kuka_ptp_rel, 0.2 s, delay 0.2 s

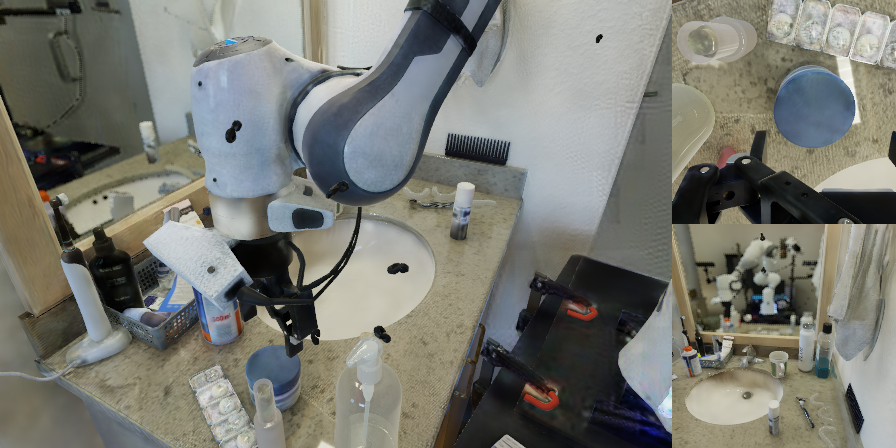R joints -15 27 50 -130 -33 142 152, 422 315 100, -2 0 -100, 100 -7 -2, 88. Camera 97 570 502, 55 -66 -51, -77 -64 -1

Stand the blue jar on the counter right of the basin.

PTP_REL {A1 0.51, A2 -0.15, A3 -0.52, A4 -0.01, A5 0.34, A6 0.13, A7 -0.19}
